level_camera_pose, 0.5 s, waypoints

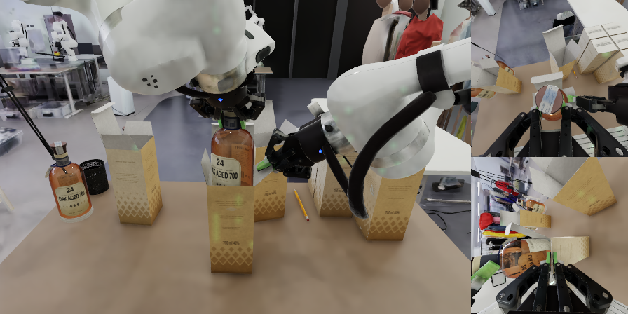R 67 312 594, -71 61 37, 65 76 -1, 3. L -6 205 593, 10 73 68, 99 -1 -13, 34. Camera 580, 0 43 90, 100 0 0
R517578398429561537565576499003 L499551398510573568599499487034

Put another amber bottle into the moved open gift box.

R517578399430561537565576499000 L498577397510571570599498487000
